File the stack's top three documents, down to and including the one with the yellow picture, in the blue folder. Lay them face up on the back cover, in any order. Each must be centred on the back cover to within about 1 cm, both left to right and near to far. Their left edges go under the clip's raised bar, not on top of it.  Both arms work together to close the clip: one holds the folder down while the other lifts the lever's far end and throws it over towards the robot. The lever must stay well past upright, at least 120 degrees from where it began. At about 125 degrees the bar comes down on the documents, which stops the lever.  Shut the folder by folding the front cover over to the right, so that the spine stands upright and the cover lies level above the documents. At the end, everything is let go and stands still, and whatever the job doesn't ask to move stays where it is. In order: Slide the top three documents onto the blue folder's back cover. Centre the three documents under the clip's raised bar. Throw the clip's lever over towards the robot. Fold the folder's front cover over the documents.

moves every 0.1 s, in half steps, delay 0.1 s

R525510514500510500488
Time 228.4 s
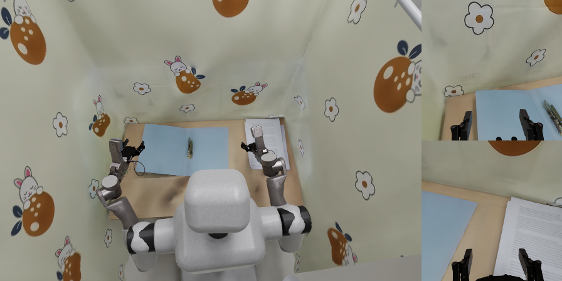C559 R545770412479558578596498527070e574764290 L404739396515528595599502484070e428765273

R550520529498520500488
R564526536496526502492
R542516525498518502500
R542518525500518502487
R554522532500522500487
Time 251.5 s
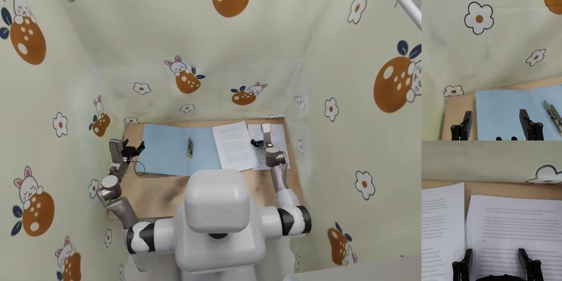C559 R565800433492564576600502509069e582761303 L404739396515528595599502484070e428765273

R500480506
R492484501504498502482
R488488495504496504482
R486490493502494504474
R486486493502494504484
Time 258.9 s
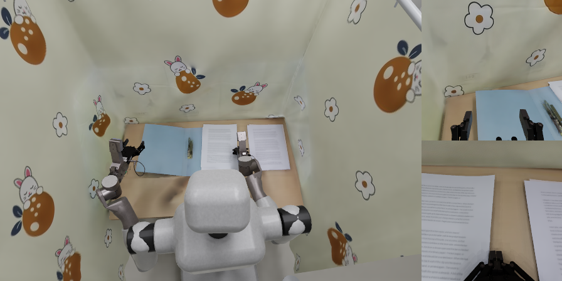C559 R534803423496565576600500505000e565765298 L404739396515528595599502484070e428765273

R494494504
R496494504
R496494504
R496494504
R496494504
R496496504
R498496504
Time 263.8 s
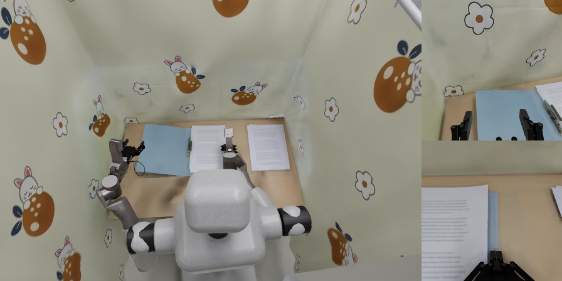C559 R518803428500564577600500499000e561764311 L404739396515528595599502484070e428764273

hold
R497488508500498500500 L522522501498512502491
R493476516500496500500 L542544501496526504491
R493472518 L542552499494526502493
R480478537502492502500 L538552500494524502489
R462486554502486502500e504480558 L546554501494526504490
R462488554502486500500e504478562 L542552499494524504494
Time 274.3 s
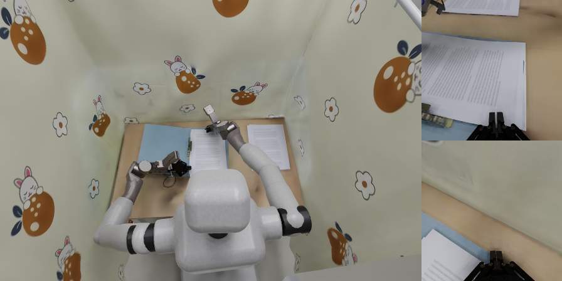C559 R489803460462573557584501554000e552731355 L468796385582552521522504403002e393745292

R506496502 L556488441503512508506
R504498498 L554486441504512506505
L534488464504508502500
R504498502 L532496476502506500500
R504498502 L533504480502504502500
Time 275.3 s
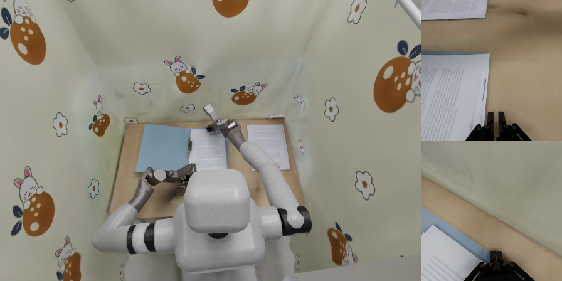C559 R490803460462574555583501556000e552729356 L483797371579559515512508401006e392745288

L516502501
L516502503
L516502503
L516500503
L510496503
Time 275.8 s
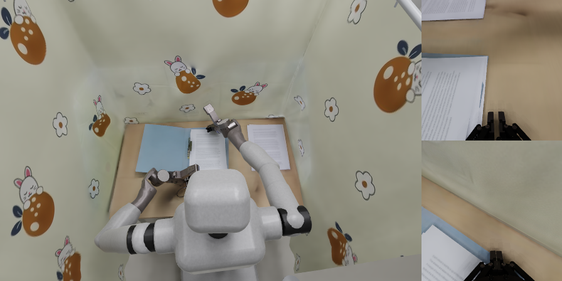C559 R490802460462574555583501556000e552729356 L487800370579559515512508401006e394747289

L506494502
L504494502
L504494502
L504492502
L504494502
L502494502
L502496502
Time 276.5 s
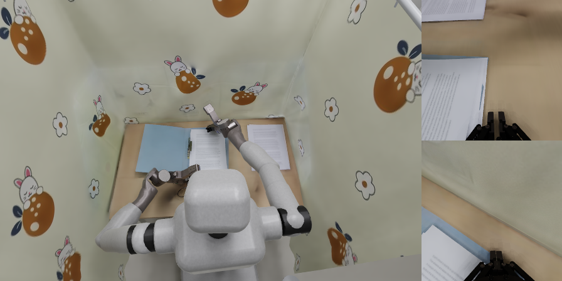C559 R490802460462574555583501556000e552729356 L488800370580559515512509401006e395748289

hold
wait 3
L500506500
L500512500
L498516500
L500516498
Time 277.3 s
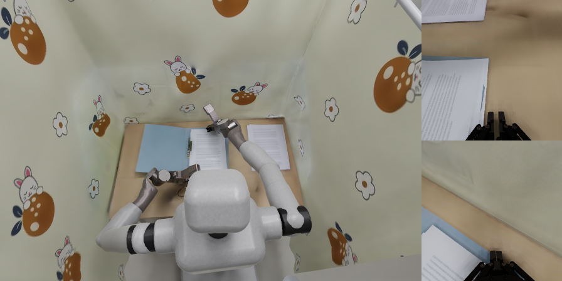C559 R490802460462574555583501556000e552729356 L488800371580558515512509401006e395748289

L500514498
L500514496
L500516496
L500512496
L500508496
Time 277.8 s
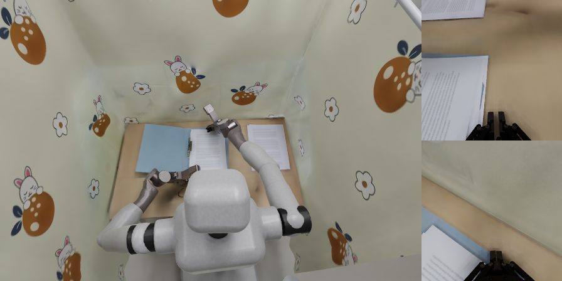C559 R490802460462574555583501556000e552729356 L488802371580558515512509401006e396748289

L498508496
L498508496
L498506496
L498506498
L498506498
L498506498
L498506498
L498506498
L498506498
L498506498
L498506498
R500500504 L496504500496500500508
R499500508 L496504504494500500508
R498500506 L493504508494500502513
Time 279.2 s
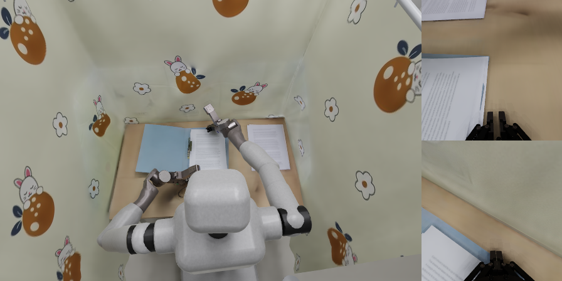C559 R490803460462574555583501556000e551729356 L488802371581557515512508401010e396749290

L493504508496500502509
L493504508496500502512
L493506508496500502509
L493506508498500502511
L494506506498500502507
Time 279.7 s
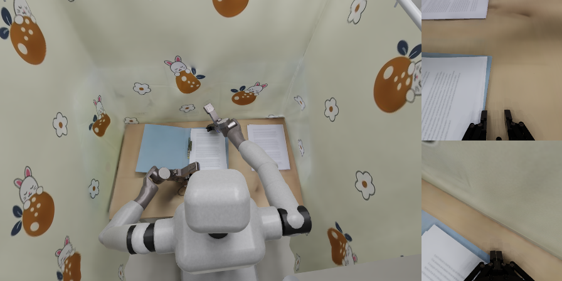C559 R490802461462574555583501556000e550728356 L488802373581558513512505401026e397749292

L494506504498500502505
L494506502
L494506502
L494506502
L494506502
L494506500
L494506500
L494506500
L494506500
L494506500
L494506500
L494506500
L494506500
L492506501500492502500
L490506503500486502500
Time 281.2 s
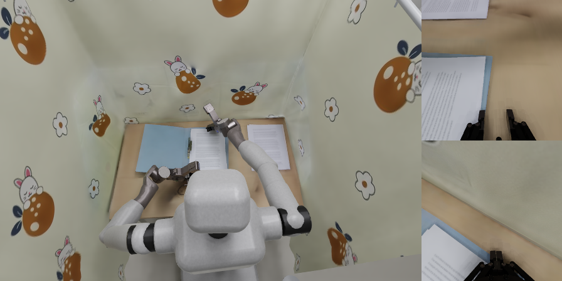C559 R490802461462574555583501556000e550728356 L488802374581557513512505401031e397749292

L488506503498484502507
L488506503498484502507
L486506505500484502507
L484506505500482502505
L486506503498488502500
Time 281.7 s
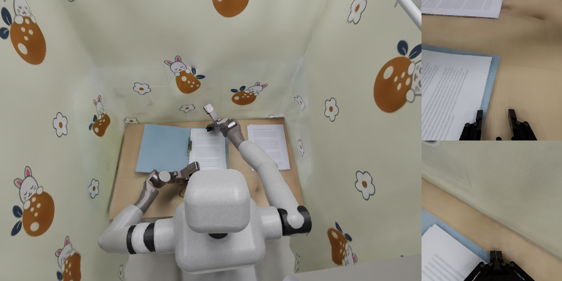C559 R490802461462574555583501556000e550728356 L488802374579557522524504403038e397749288

L488506501
L490506501
L490506501
L490506501
L490506501
L490506501
L490506501
L490506501
L490506501
L490506501
L490506501
L490506501
R502500502504500494500 L494492500
R502502506507500488500 L496476496
R498504502505500492500 L489466515500488502500
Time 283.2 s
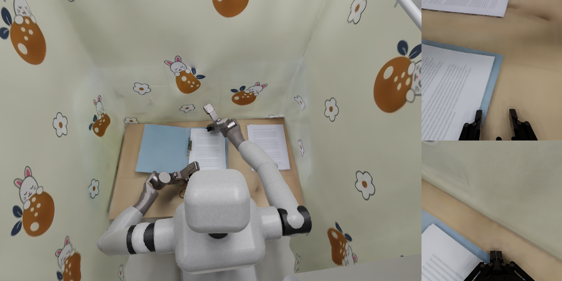C559 R490803461464574556583497556000e550728356 L486801374578558525528503404040e396749286

R496506500 L485456539500476502500
R502508500 L476458557498468502500
R502510500 L476456563498466500500
R502508498 L485470541500478500500
R504508496 L485468541500478500500
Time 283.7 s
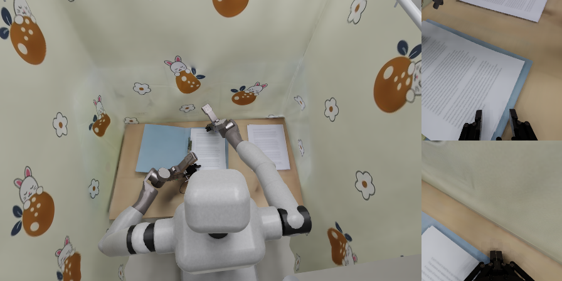C559 R490803462465574558583495556000e548728356 L481795383569561538548501412040e397750285

R504508496 L476466555498468500500
R504508496 L485466543502476498500
R504508496 L487470545500476498496
R504508496 L478474557496468500500
R504506496 L487472545500478500500
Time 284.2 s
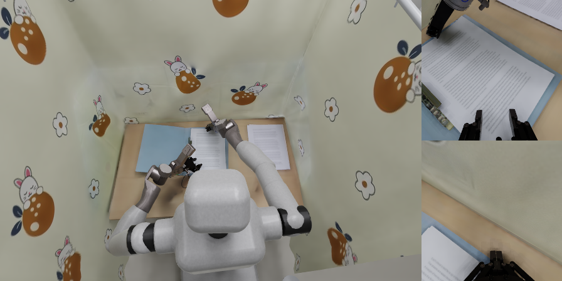C559 R490803462465574558583495556000e547728356 L476790394556564552568499427038e403754286

R502506496 L487476545502480500500
R502506496 L478484559500472500500
R502506496 L477484571500466500500
R502506496 L479490571498466500500
R502506496 L482492569498468500500
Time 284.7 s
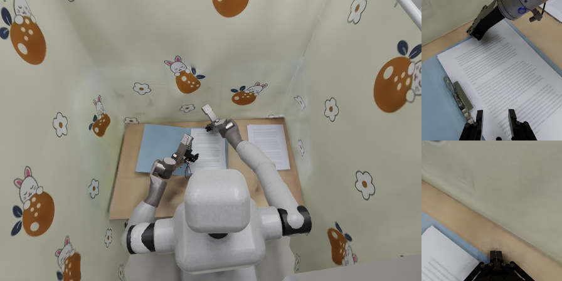C559 R490803462465574558583495556000e547728356 L470788407541566563584500446037e415760292

R502506496 L479492571498468500500
R502506496 L479494571498468500495
R502506496 L481494571498468498495
R502506496 L484496565498470498495
R502506496 L484494555498474500500
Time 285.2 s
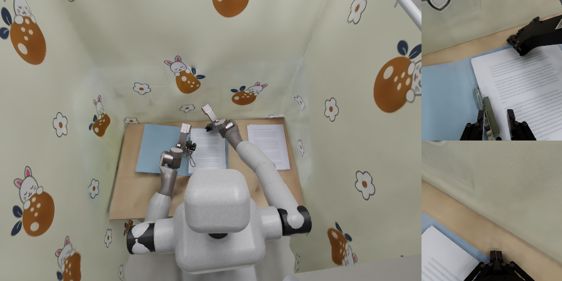C559 R490803462465574558583495556000e547728356 L465789423521569570596500472033e432763302

R502506496 L487494545500480500500
R502506496 L494492528500488498500
R502506496 L492494524500490498500
R502506496 L490492525500488500500e498490524
R502506496 L490492525502490500500e494490524
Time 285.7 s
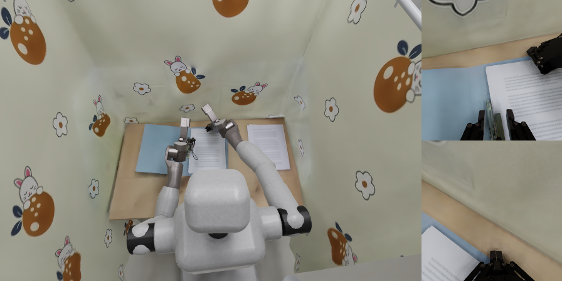C559 R490803462465574558583495556000e547728356 L463790431511570570599499486031e442761308

R502506496 L490490523502492502500
R502506496 L493494520500492500500
R502506496 L495492520500492498500e497490520
R502506496 L491492519502492500500e489490519
R502506496 L489492519502494502500
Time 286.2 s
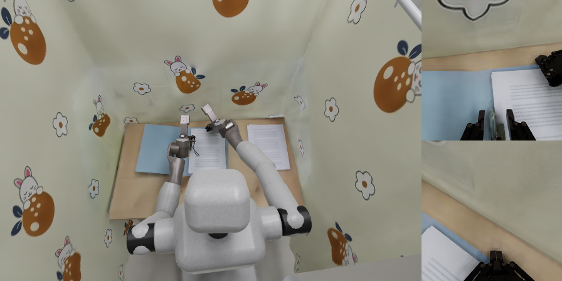C559 R490803462465574558583495556000e547728356 L461790435505571570600499493031e443760312

R502506496 L497492512
R502506496e504494504 L499490508
R502506496e504494504 L498490506
R504506498 L498492506
R502506498 L498492506
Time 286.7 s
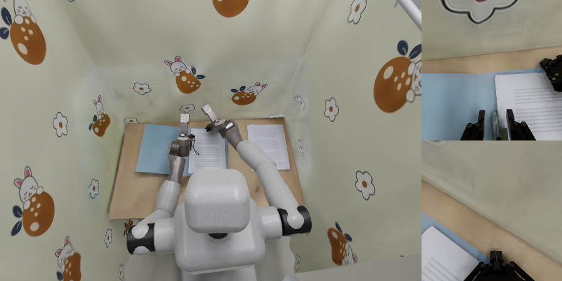C559 R490803462465574558583495556000e548727357 L461791436504571570600500495031e442759314

R502506496 L498492506
R502506496 L498492504
R502504496 L500496502
R502504496
R502506496
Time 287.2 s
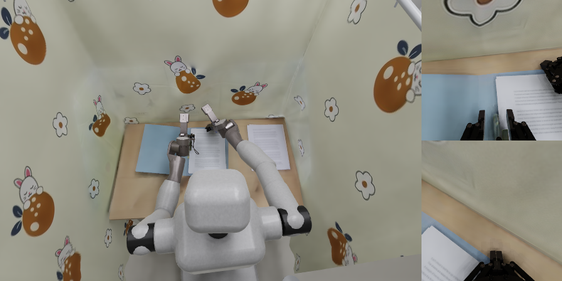C559 R490803462466574558583494556000e548727357 L460790437504571571600500495031e442759314

R502506498
R502506498
R502504498
R502504496
R502504496
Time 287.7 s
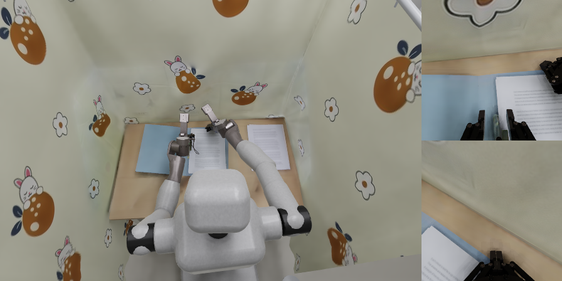C559 R490803462465574558583495556000e548727357 L460790437504571571600500495031e442759314

R502506496
R502506498
R502504498
R502504498
R502504496
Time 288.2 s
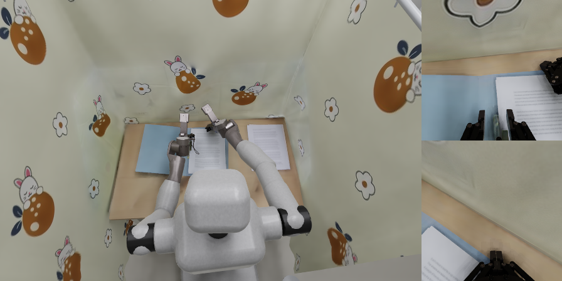C559 R490803462465574558583495556000e548727357 L460790437504571571600500495031e442759314

R502504496
R502504498 L500516500500500500495
R502504498 L500528500500500500495
R502504498 L500532496
R502504498 L498532494498500502495e474500498
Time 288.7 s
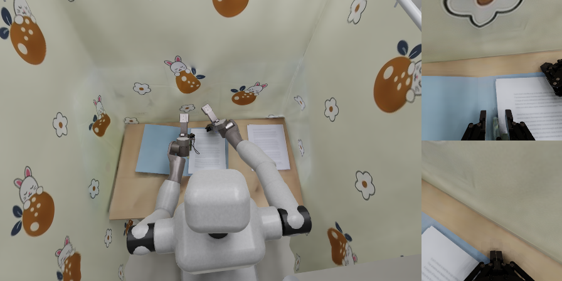C559 R490803462465574558583495556000e548727357 L461791438504570572600499496027e442759314

R502504498 L498528496e470498500
R502504498 L494526496
R502504498 L498520498
R502504498 L498518498
R502504498 L496520496e478496503
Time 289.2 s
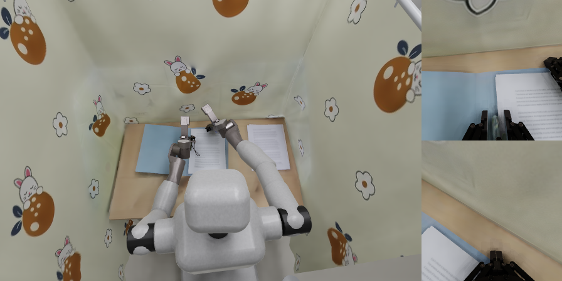C559 R490803462465574558583495556000e548727357 L461796437503570572600499496023e438759314

R502504498 L498520496e474496504
R502504498 L494518498
R502504498 L498512500
R502504498 L498508498
R502504498 L498504498
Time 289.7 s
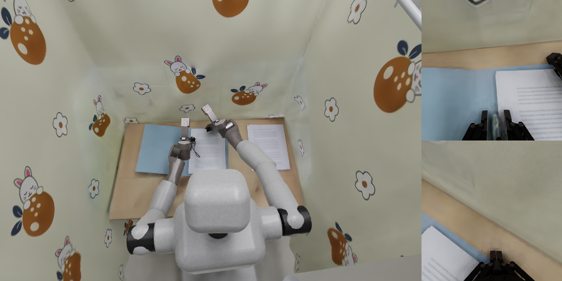C559 R490803462466574558583495556000e548727357 L461799437503570571600499496023e435758314

R502504498 L498504498
R502504498 L498504498
R502504498 L498504498
R502504498 L498504498
R502504498
R502504498
R502504498
R502504498
R502504498
R502504498
R502504498 L500502500500500500485
R502504498 L500502500500500500485
R502504498 L500500500500500500491
R502504498
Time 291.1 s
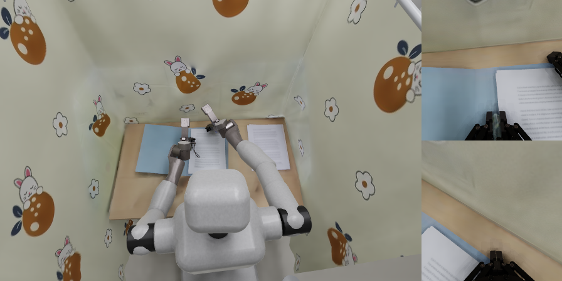C559 R490803462466574558583495556000e548727357 L461799437504570571600500495010e435758314

R502504498
R502504498
R502504498
R502504498
R502504498
R502504498
R502504498
R502504498
R502504498
R502504498
R502504498
R502504498
R502504498
R502504498
R502504498
R502504498 L500484498502500500500
R502504498 L500468496506502500500
R502504498 L501462492506502498500
R502504498 L499462490506502498500
R502504498 L499466486506502498500e477502488
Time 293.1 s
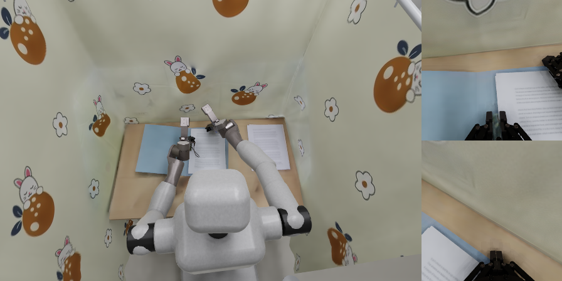C559 R490803462465574558583495556000e548727357 L461794436504568573600500495010e434759313

R502504498 L499468484506500500500e473502486
R502504498 L499482490
R504504498 L500494498
R504504498
R502504498
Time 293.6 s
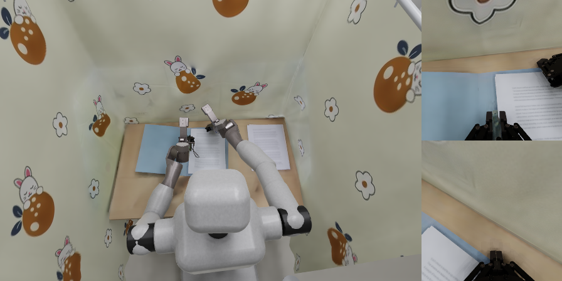C559 R489803462465574558583495556000e548727357 L460789433504566575600500495010e431759311

R502504498
R502504498
R502504498
R504504498
R504504498
R502504498
R502504498
R502504498
R502504498
R502504498 L500500500500502500510
R504504498 L500500500500500500510
R504504498 L502500500500500500507
R502504498 L504500498
R502504498
